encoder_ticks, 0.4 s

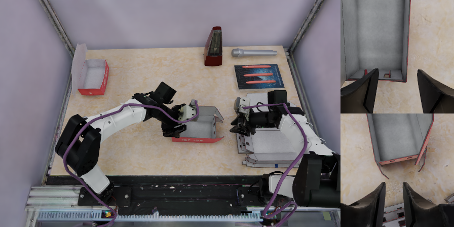R joints -3 71 43 -41 -56 -68, 244 -195 124, 22 82 -53, 97 -26 0, 25. L joints -40 95 66 -34 29 44, 245 19 105, -2 -63 -77, -100 2 1, 56. Camera -165 19 969, 49 3 -87, 0 -100 -4
2016,2859,2538,1577,1412,1276,25,1590,3124,2800,1663,2380,2544,56

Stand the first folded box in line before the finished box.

2016,2859,2538,1574,1412,1276,26,1588,3122,2793,1669,2384,2544,55
